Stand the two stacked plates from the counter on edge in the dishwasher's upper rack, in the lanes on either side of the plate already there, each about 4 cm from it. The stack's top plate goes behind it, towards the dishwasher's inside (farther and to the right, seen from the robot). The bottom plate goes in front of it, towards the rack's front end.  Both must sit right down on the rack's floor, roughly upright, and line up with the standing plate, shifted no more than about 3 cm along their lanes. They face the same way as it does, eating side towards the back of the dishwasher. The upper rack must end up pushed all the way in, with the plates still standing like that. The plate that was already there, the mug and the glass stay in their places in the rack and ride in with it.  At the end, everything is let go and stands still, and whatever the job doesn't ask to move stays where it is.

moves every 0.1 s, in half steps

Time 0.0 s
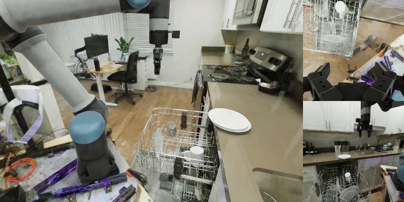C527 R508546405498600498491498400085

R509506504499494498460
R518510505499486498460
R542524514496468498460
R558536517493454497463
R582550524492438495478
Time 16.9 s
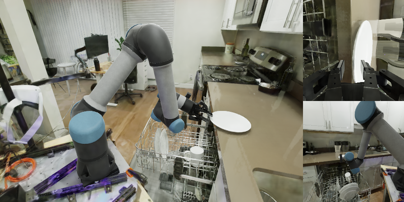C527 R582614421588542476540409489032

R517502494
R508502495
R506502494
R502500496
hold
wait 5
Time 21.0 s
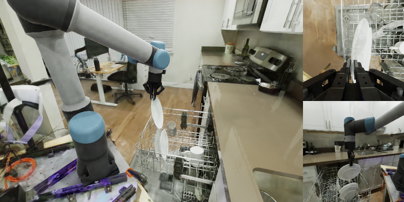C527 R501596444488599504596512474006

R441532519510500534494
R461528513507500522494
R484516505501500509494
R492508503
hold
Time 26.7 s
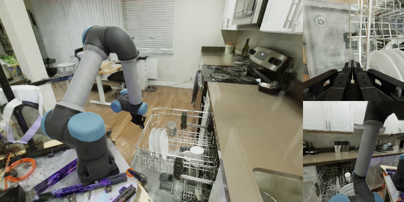C527 R485668472538592489589461476001

R503508501
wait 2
R503500501
R509500499
R513500499
R515500498
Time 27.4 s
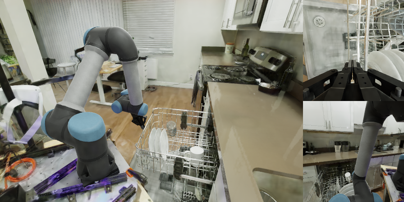C527 R486669472538592489589460476001

R517502496
R518502495
R525502491
R531500489
R544500486
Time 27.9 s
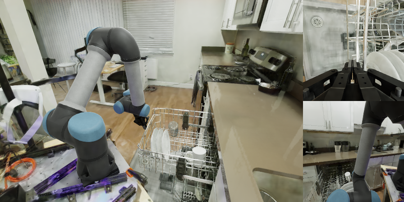C527 R491669471538592489589461476001

R550500485499500498499
R559500481
R565500480500500496499
R578502476
R584502475498502494499
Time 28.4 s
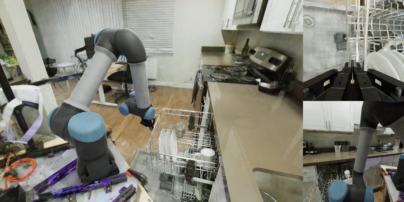C527 R505669467540591489588459476001

R593500471
R599500470497500495499
R607500467
R610500468498500494499
R610500468
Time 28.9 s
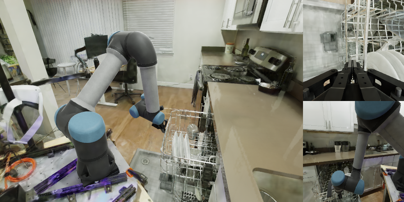C527 R526669461543590488587456477001

R610500468498502494499
R610500468
R610500468498502494499
R610500468
R610500468498500494499
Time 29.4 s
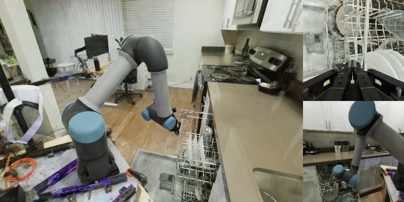C527 R550669455546588487585453477001

R610500468
R608500469498500494499
R605500471
R599500472500502496499
R590500473500502496499
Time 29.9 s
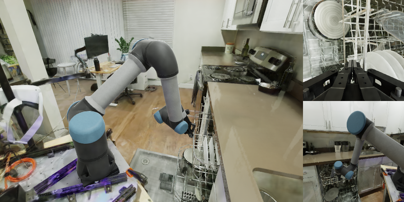C527 R572669449548587487584450478001

R584500475
R573500477
R567500479499500498499
R556500483
R551500484498500497499
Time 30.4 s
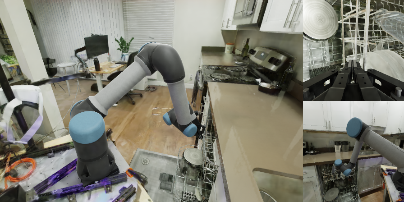C527 R587670445550585486583448478001

R541500486
R535500487
R525500491
R519500493
R513500494
